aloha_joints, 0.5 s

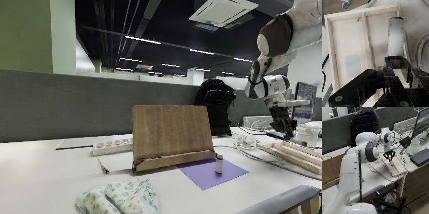R joints -31 59 -28 -69 6 108 -32, 392 -568 115, -41 -1 -91, 32 93 -15, 22. Camera 51 311 305, 92 -39 -10, -38 -92 5
[-0.543, 1.021, -0.484, -1.196, 0.112, 1.877, -0.567, 0.25]

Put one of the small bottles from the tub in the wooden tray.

[-0.539, 1.039, -0.488, -1.191, 0.044, 1.856, -0.663, 0.00]
